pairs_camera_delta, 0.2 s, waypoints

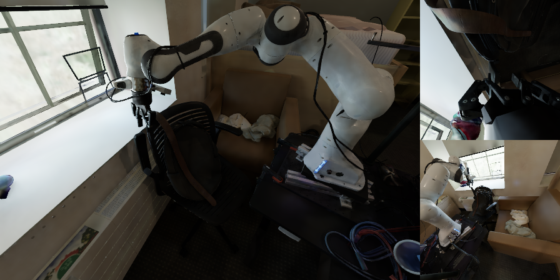R -284 -53 732, -12 85 51, 77 41 -49, 62. Camera 620, 2 -77 -64

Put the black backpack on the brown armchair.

position x=+53 y=-10 z=+52 rotation rx=-0.2 ry=+2.9 rz=-7.4
